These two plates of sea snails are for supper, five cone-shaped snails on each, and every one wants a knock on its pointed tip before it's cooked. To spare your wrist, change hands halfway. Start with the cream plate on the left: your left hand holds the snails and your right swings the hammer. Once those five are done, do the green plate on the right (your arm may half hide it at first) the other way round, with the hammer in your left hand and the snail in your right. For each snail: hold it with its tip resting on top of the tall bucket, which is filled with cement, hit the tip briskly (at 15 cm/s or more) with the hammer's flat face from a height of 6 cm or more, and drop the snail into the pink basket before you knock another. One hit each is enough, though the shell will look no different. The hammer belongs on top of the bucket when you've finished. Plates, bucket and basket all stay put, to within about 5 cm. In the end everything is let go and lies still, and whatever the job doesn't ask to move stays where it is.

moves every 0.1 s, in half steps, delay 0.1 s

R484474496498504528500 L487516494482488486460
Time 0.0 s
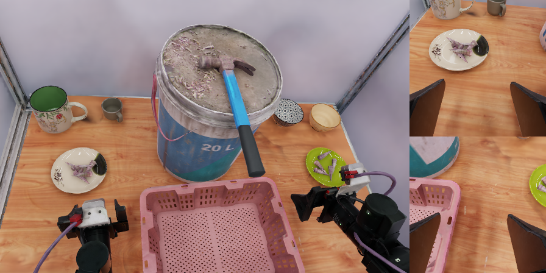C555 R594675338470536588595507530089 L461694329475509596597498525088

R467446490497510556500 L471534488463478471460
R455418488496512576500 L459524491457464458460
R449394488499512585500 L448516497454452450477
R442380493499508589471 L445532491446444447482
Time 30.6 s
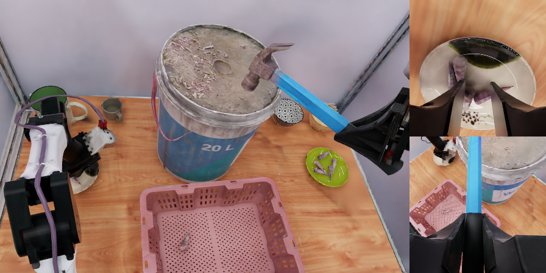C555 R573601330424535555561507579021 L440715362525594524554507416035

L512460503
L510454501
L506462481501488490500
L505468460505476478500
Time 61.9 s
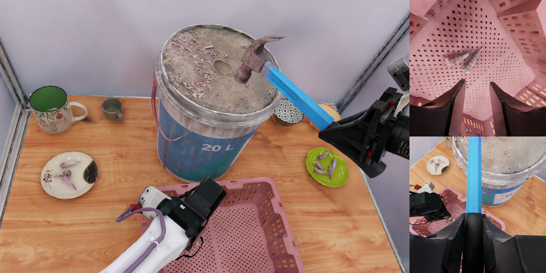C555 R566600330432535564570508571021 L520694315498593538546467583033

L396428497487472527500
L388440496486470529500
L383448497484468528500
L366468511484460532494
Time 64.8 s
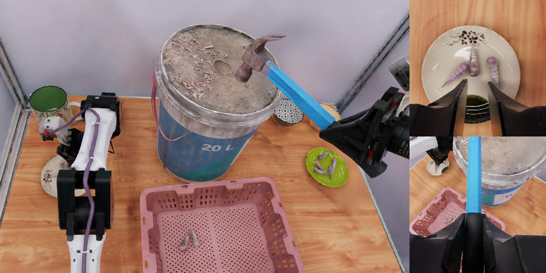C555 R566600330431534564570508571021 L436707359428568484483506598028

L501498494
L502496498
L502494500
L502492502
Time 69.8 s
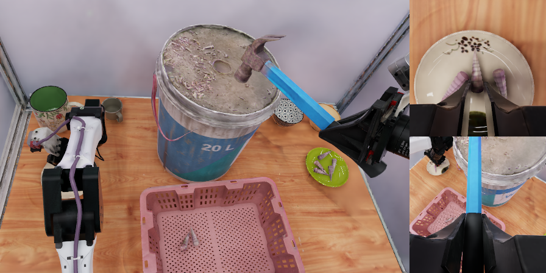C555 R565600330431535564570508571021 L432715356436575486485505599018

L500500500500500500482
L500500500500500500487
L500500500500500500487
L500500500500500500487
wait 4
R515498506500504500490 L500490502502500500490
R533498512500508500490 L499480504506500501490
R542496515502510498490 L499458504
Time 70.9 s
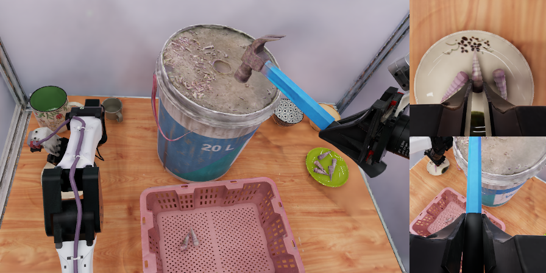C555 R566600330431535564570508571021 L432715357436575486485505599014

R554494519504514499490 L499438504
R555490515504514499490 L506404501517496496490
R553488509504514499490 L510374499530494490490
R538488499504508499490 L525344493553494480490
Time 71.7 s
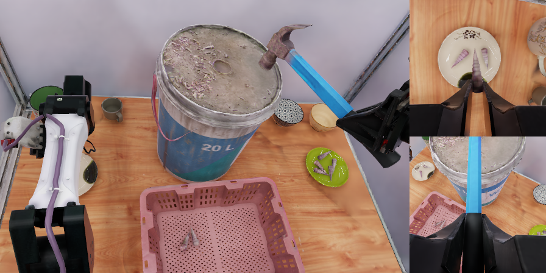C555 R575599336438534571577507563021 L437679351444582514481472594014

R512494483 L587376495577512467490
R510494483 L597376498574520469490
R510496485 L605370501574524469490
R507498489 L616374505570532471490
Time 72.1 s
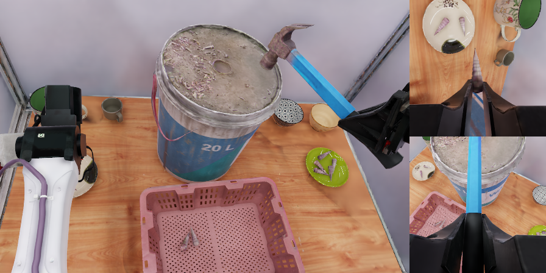C555 R576598335438533571577506564021 L447657344457577546480442579014

R505504495 L622374507568536472490
R500508502 L629378512562540472490
R499512506 L635382517556544473490
R497510506 L642384524548548474490
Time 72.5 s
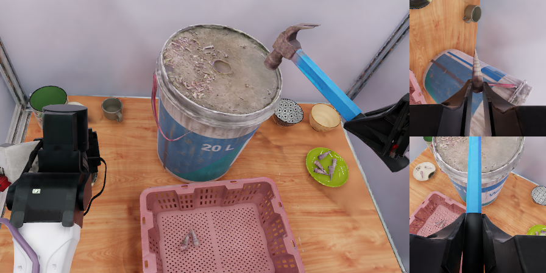C555 R577597333438532572577506564021 L464638339474562574484421560014

R497508506 L646388529543550475490
R497506506 L653388535539552475490
R497506506 L658374538541554475490
R497506506 L666376545540554473490
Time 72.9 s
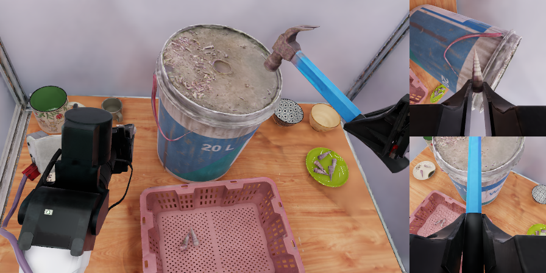C555 R577597333438533571577506564021 L484625338499550587489414549014

R497506506 L673392552536554474490
R497506506 L662422557527548475490
R497506506 L650438555523544479490
R497506506 L642446556521540478490
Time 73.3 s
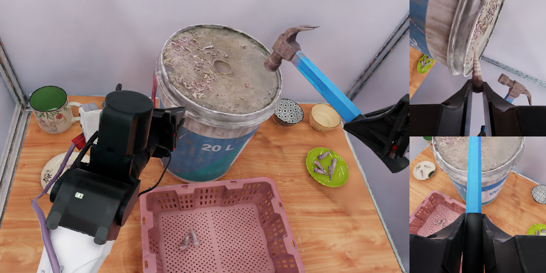C555 R577597333438533571577506564021 L507614343525538589492409541014

R497506506 L642448554523538477490
R497504506 L642460554521536476490
R498504504 L637474552519534476490
R499502504 L611484544517528478490
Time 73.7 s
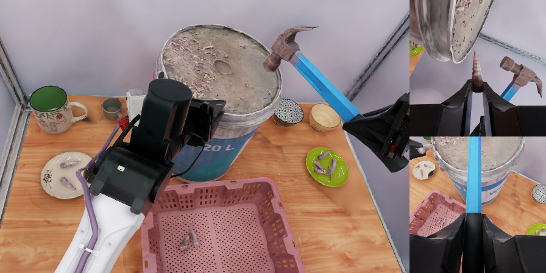C555 R576598334438533571577506564021 L526614348542533585493408539014

R500502502 L588488537517522478490
L561498526516516482490
L546518522512512485490
L538538517507510491490
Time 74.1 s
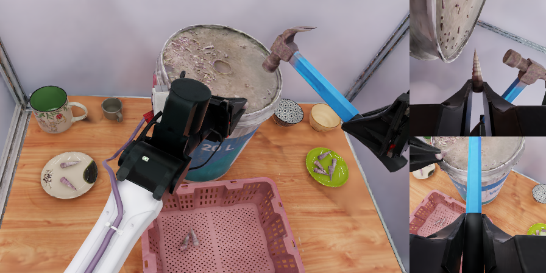C555 R576598334438534571577506564021 L535616352550527582491407537014

L531534512505508491490
R500496500 L528518506507508491490
R500496500 L526504501507508491490
R500496500 L526504501503508494490
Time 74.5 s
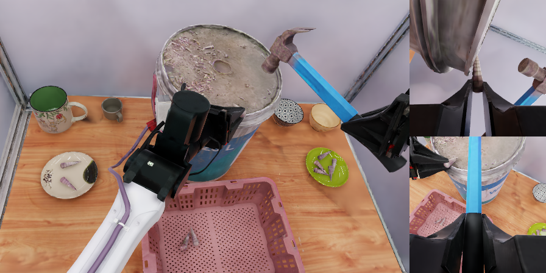C555 R576599334438534571577506564021 L536623354550527582490408537014

R500496500 L526504501501508494490
R500496500 L526502501501508494490
R500496500 L526502501501508494490
R500496500 L526504501501508496490
R500496500 L526502501501508496490
R500496500 L524502503501508496490
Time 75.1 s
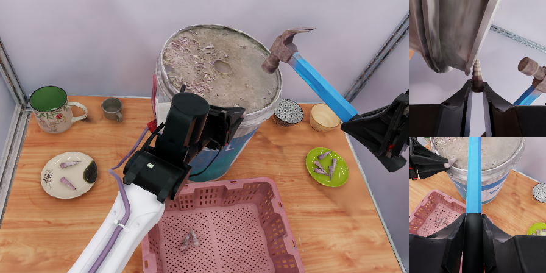C555 R576599334438534571577506564021 L537623353551527582490407537014

R500496500 L517502506501504496490
R500496498 L509504509
L505502509
L501502506
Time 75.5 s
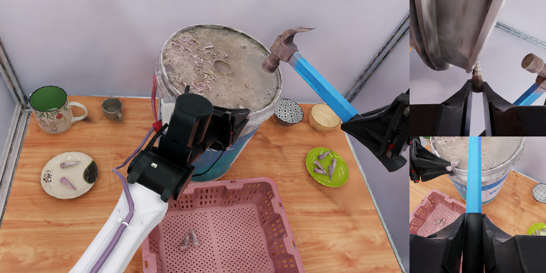C555 R576599334438534571577506564021 L539623353554526580489408537014

L499502504
hold
hold
hold
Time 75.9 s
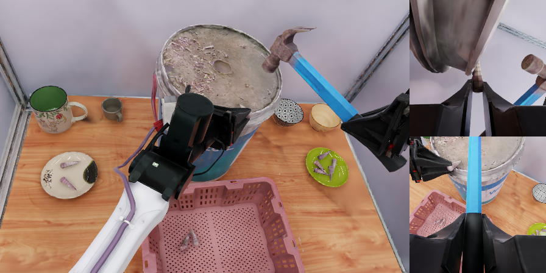C555 R576599334439534571577506564021 L539623354554525580489408536014

R484496482502492500490 L498506502
R468496466502484500490 L498508502502500500490
R465496461502482500490 L498510502
R463496459502482502490 L498512500
R479498471502488502490 L498512500
R490498483500494502490 L496512498
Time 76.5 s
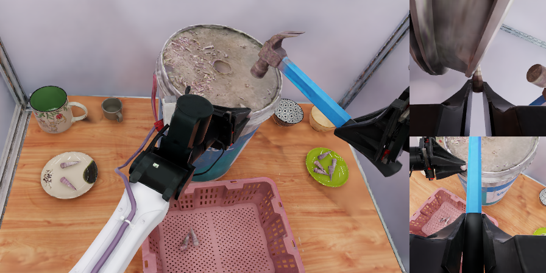C555 R572598330434533567572506569021 L540623354554523581488407535014

R492538501489496495490 L496512498
R486578512477498487490 L496514498
R484618516466498482490 L496514498
R484642514459498477490 L497516496496500503490
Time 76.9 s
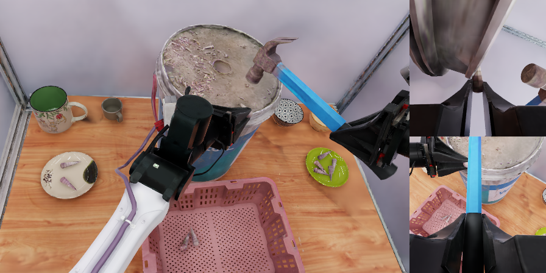C555 R570603330434537565572507569021 L540623354554522581488407534014

R494562501479498489490 L497514496494500503490
R502472488505498505490 L497514496494500503490
R510428469515496510490 L496498487489500507490
R513396463524496515490 L495482479487500510490
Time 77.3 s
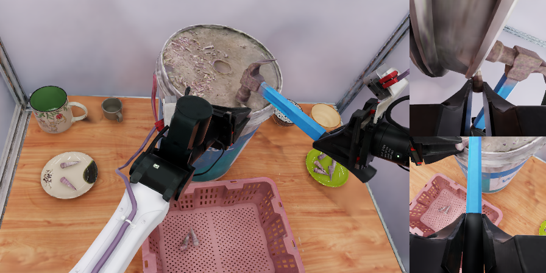C555 R569611333436545562572509568021 L540623354554522581487407534014

R510416469521496513490 L496474469490502513490
R505454478509496507490 L497466463496504516490
R498496486 L496462449506508519490
R495510489492496497490 L492454434511512524490
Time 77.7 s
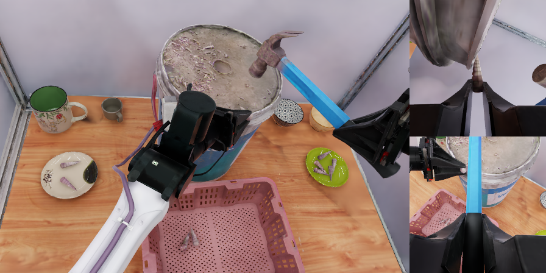C555 R571598330433532567572505569021 L539623351554530579493408540014

R497512492492496497490 L488454420515514526490
R497510492494496497490 L485454411517516526490
R495510491494496497490 L480464405520518531490
R497506492 L474476400522520533490
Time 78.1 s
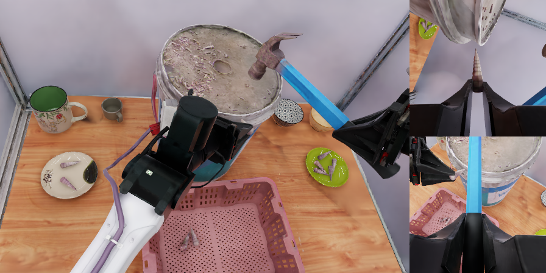C555 R571599329433533567572506569021 L539622341555536575507408538014

R497502494 L465510379520528547490
R499500496 L457548363519534559490
L451582363515542570490
L446600368515546576490
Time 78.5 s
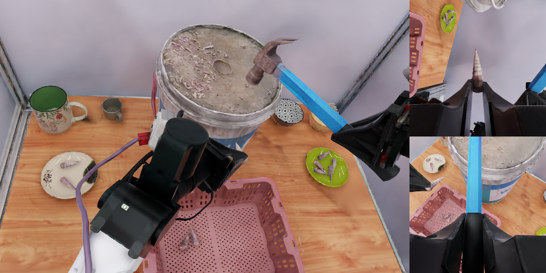C555 R571600329433535565571507570021 L534624324557541571530409529014

L445612390514550578490
L447622407512554580490
L452626431510556578490
L456626448511560574490
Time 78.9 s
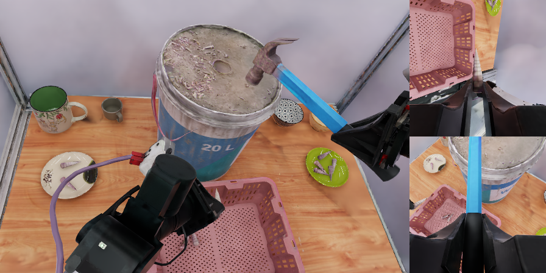C555 R571600329432535565571507570021 L526641307554559559565426514014

L463630475512562568490
L470632496512566564490
L484636528511566556490
L495640552512564550490
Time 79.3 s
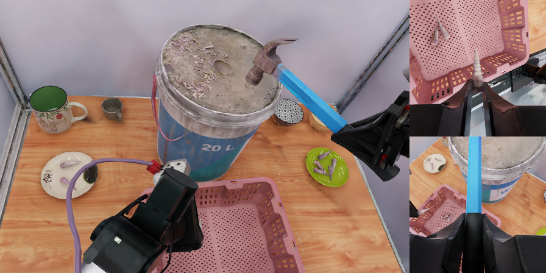C555 R571600329432535565571507570021 L520663302546577545587452491014

L503640571511558540490
L508634580510554532490
L513606576511546522490
L513584570510538515490
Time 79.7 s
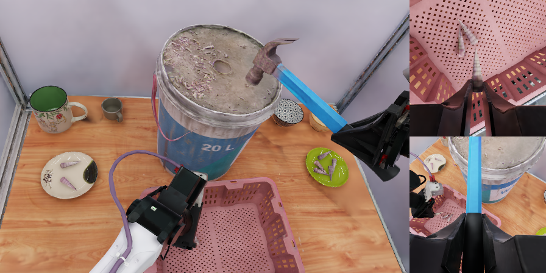C555 R571600329432535565571507570021 L519688308537588529591472469014

L512542552511526505521
L509510537512516500521
L507490527513508496519
L507486521511504495500
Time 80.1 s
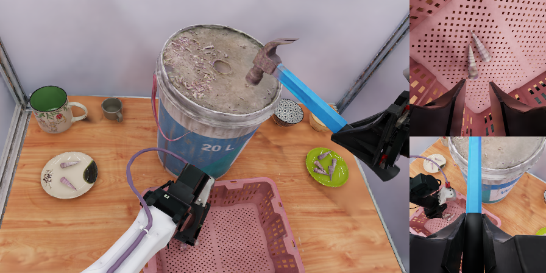C555 R571600329432535565571507570021 L520698313534591525588478457033

L506488517507502495500
L504488515507502495500
L504488513504500497500
L473450493506512503500
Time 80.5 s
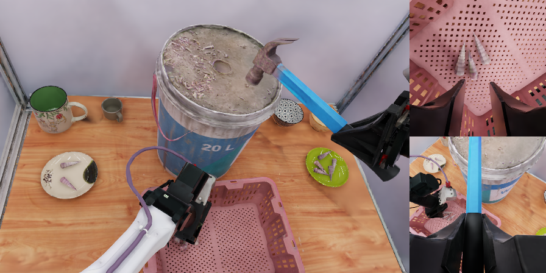C555 R571600329432535565571507570021 L520697314536590527587478456034

L441412472505522509500
L406384480513528510500
L388372494521530509500
L365410519523524511500
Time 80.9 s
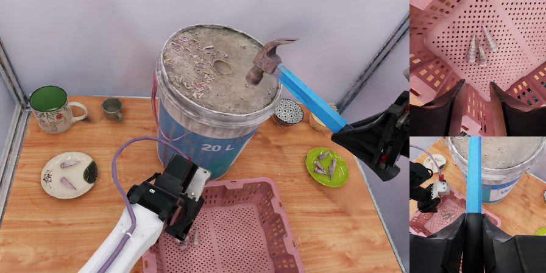C555 R571600328432535565571507570021 L511686315536588530584483449034

L352452536520520515500
L344496553516516516500
L347514563514514514500
L357530575512518514500
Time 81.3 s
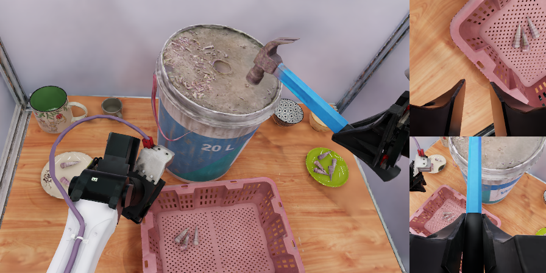C555 R571599328432534565571506570021 L486679322531586539584494446034

L364538584513522512500
L371540595515530510500
L374540603515536510500
L381540612517544508500
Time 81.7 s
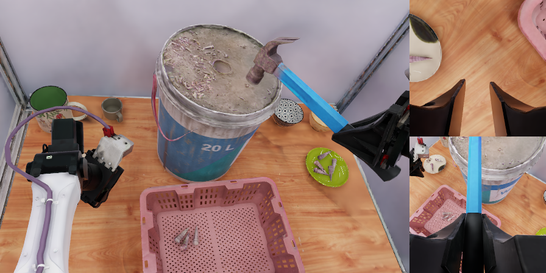C555 R571599328432534565571506570021 L462687334528587540582500443034

L387542615517550508500
L395548614517556506500
L399554610517558506500
L426558587514558502500
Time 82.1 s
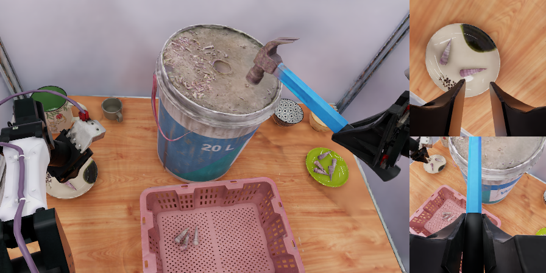C555 R571599328432534565571506570021 L441695353531586541569510429034

L450562564512554500500
L486552529504542497500
L507542509503528494500
L519522496499518494500
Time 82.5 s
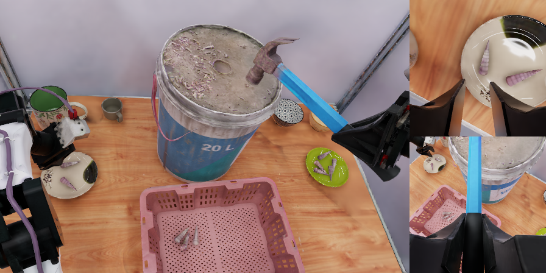C555 R571599328432535565571506570021 L429705364536584540552517416034

L519508494499510492500
L519508492497506492500
L519510492495504491500
L517510492495502491500
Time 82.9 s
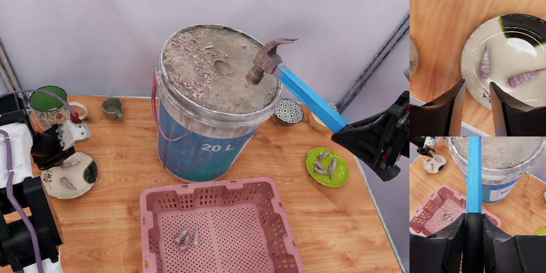C555 R571599328432535565571506570021 L429706365538584539547519414034

L517510492495502491500
L515510492493500491500
L513510490493500493500
L511508491495500495500
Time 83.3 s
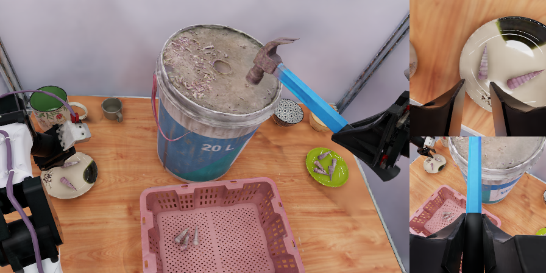C555 R571599328432535565571506570021 L430707365540583539547518413034

L506500497
L504496501
L502496500
L500496502
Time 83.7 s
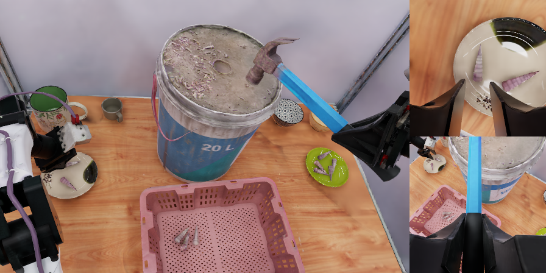C555 R571599328432535565571506570021 L431708364541583537547515413034

L498496502
L498496502
L498496502
L500496502
L500496502
L498496502
L501504504
L505512507500502502500
L505522507
L503532506
L503540506
L502550502
L504552499
L504548497
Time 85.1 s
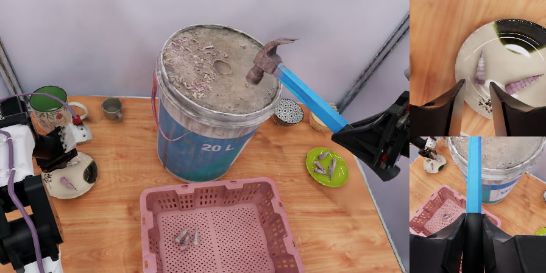C555 R571599328432535565571506570021 L431710365541583538547517413034

L504538499
L502530498
L504528499
L504528497
